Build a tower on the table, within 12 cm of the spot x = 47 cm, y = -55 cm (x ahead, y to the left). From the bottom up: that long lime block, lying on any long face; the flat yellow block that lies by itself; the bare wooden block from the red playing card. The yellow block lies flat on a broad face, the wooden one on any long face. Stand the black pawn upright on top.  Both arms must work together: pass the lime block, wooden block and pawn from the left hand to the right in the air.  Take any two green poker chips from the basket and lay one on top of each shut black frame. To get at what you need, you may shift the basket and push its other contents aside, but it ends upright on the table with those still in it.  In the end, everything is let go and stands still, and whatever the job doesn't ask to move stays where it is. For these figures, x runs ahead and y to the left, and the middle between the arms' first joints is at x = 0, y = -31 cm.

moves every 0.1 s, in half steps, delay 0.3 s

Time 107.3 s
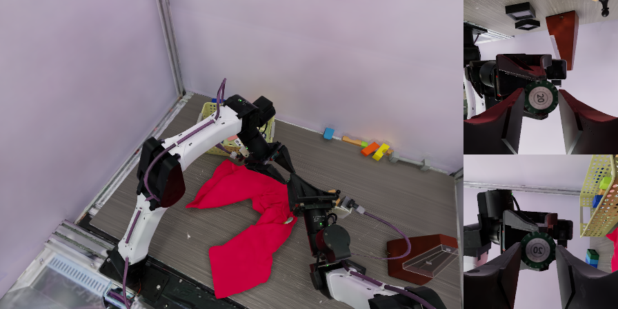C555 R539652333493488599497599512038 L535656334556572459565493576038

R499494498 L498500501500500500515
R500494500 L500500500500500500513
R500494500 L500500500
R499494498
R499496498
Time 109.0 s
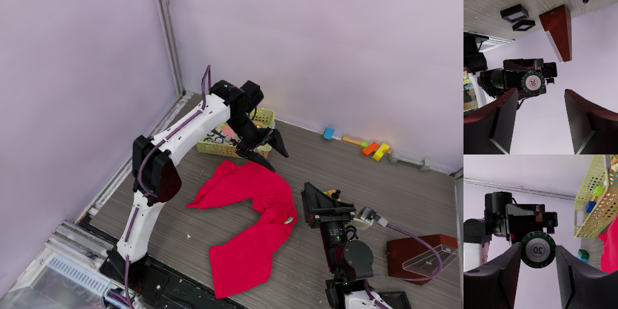C555 R548647321496490599512599511038 L527649344561572467568473568052

R546594446454506457490 L461546574548532489500
R545592445453504460490 L463546578552532488500
R546592442453504460504 L463544578552532490500
R548590441453502460500 L462546576553532492500
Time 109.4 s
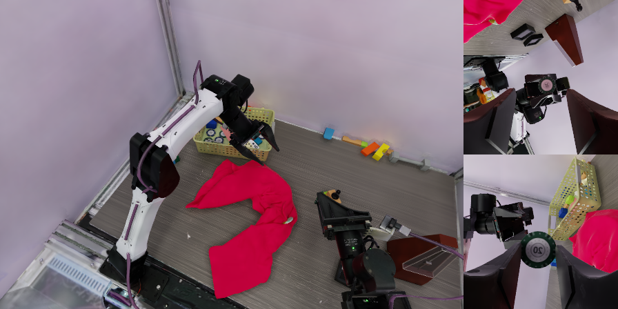C555 R557650314500502600532595498038 L521652352562575476574454549057

R546588442454502461490 L463544578553532492500
R548584441454500461490 L462544583554532493500
R546576440455500463504 L462544583555532495500
R546568440456498465500 L461544585556532497500
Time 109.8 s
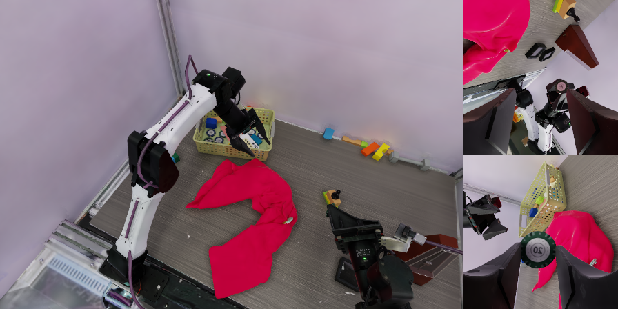C555 R563655308505514599545588486038 L516654360563576484576442529057

R546556440458498466490 L461546585556532497500
R547552439460496465490 L461544585556532499500
R547554438458496466504 L460544588557532501500
R546554436458494466500 L461544590558530502500
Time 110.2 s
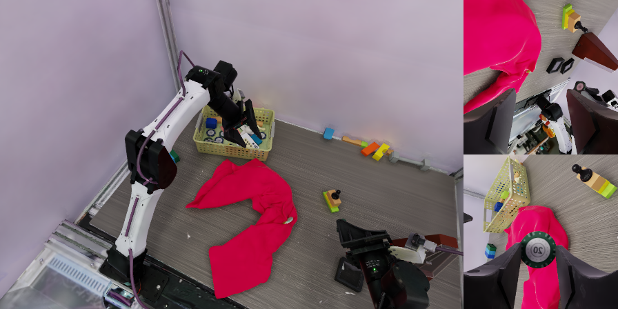C555 R571661301510528596558577472038 L511656369564576494577436503057

R544552437459494468490 L462542591559530504500
R545550434459492468490 L462542591558530507500
R547548433460492470504 L460544592558530507500
R546546431460490470500 L460544592557530510500
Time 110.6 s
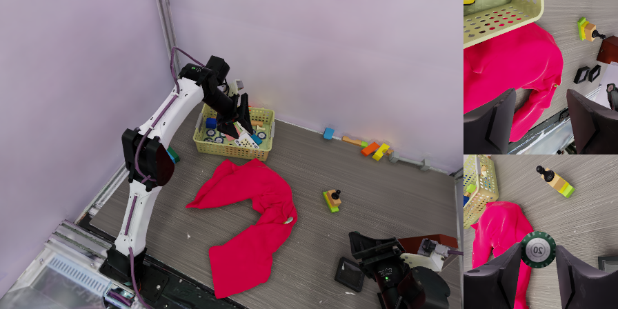C555 R579665293516539591568562461038 L506658378565576505575438476057

R546546431460490470490 L459544595558530511500
R545544429459488472490 L458548593557528514500
R545544429459486472504 L458550591558528516500
R547544429460486474500 L456554592557528519500
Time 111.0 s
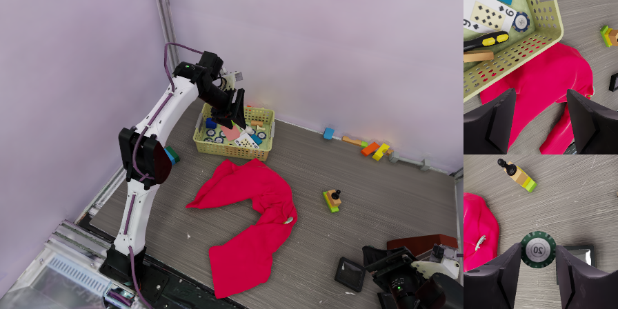C555 R588669285522550584575546453038 L501659388564575516571449451057

R546546427460484474490 L455548590557526520500
R542546428462484478490 L456532592559526520500
R540542432462484480504 L456530592557524520500
R536538438465482481500 L461536579548522520500
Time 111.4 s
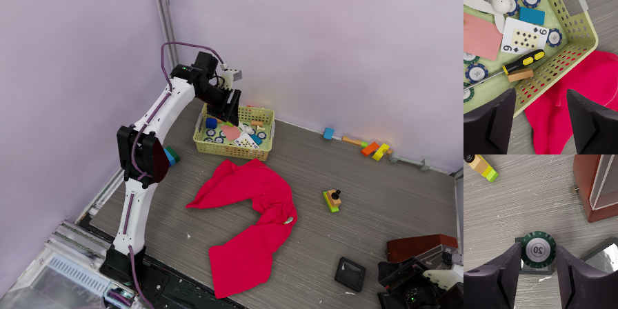C555 R598674275529560575581525448038 L495665399561574526566470431057

R534536443468482483490 L466548570540518521500
R526538451472484486490 L474570553524512520500
R519538459478486490504 L480582539513508520500
R507534471482488495500 L485584531505504515500
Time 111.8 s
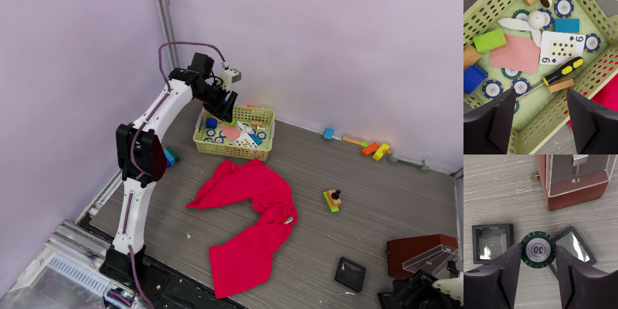C555 R605677268533566568585511448038 L491668407559573534560489421057

R499538478486490498490 L489594525498502516500
R493542484490492502490 L490596517493502514500
R491546484491494504504 L493588514494502511500
R489548485492496506500 L494576511496502511500
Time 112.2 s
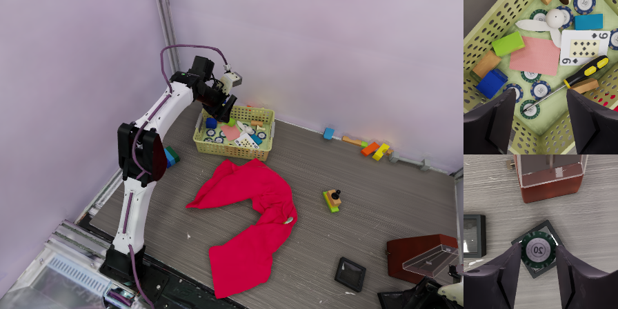C555 R609680264535568564587502451038 L489673410555575537558498418057

R488544488494496505490 L496562511497500508500
R488538488494496505490 L496554511499500507500
R488536488494498505504 L496560511496500506500
R488536488494498507500 L496564511494500507500
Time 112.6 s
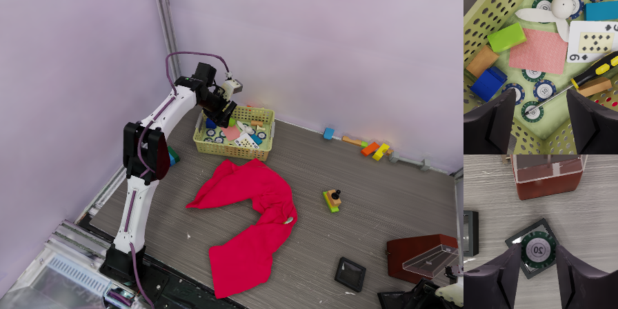C555 R610683263535569564588500452038 L488679411552578535558498419057

R486540489494498507490 L497568508494502507500
R486542489494498507490 L497564508494502507500
R484538489494498507504 L497550508498502505500
R486532489494498507500 L500540509
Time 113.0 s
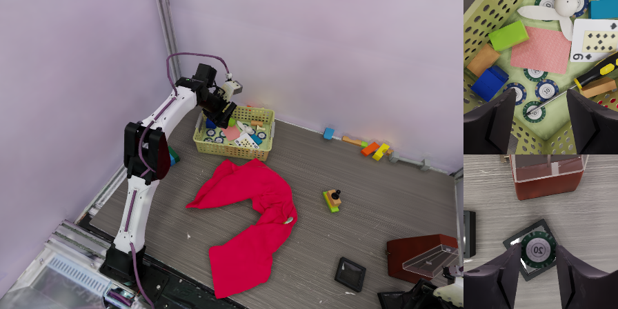C555 R610684263535569564588499452038 L488682411550579534558498419057

R486528489494498507490 L500536509
R484528489495498509490 L499536507
R484528488495498509504 L501536506
R484528488493498510500 L501536506
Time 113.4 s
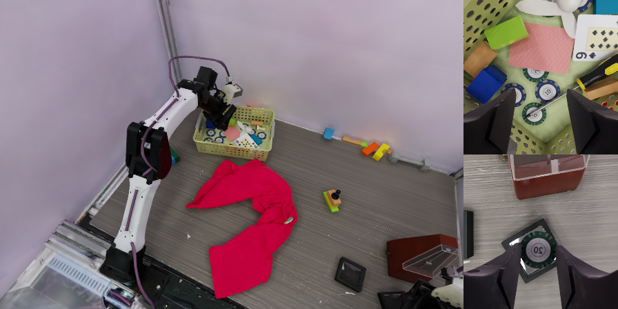C555 R610685263536568564588499452038 L488684411549580534558498419057

R486526489494498507490 L501536506
R488518492496498506490 L499534503
R490512493 L499524498
R494504496499500503504 L499508498
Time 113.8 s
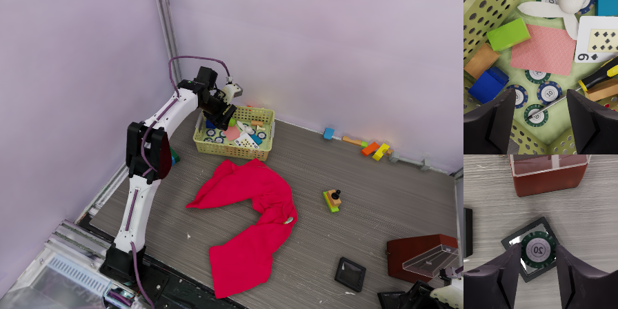C555 R610687262534570563588500453038 L488686412549580534558499419057

R495502498 L500494500
R496502500499500503490 L501490502
L501490502
R498498501500500500504 L500490500
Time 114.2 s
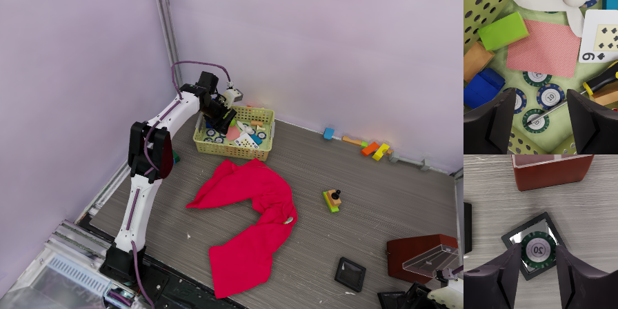C555 R609688262533571563588501453038 L487690412548581533558498418057

L500492500
R501498502500500500490 L500492500
L500492500
R503498501500500500504 L500492500
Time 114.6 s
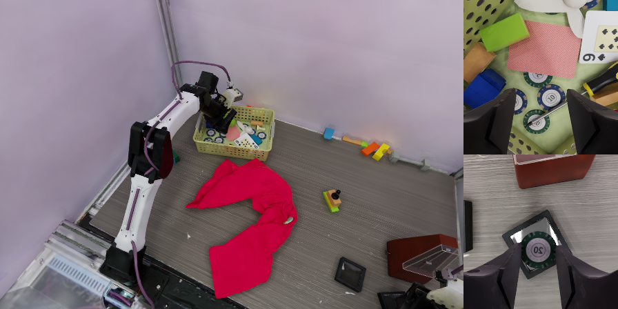C555 R608688261532571562588501453038 L487690412548581533558498418057

L500492500
R503498501500500500490 L500492500
L500492500
R501496502500500500504 L500492500
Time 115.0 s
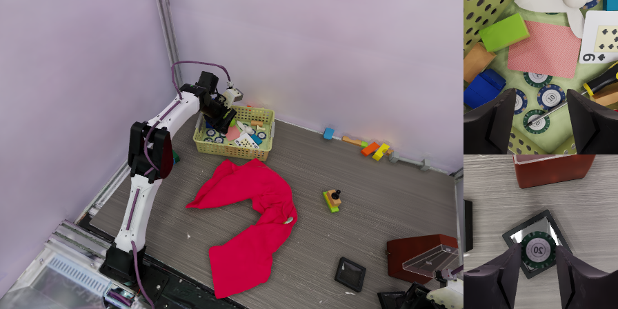C555 R608688261532571562588501453038 L487690412548581533558498418057

R503496501 L500492500
R503496501501500497490 L500492500
R503496501 L500492500
R503496501501500497504 L500494500
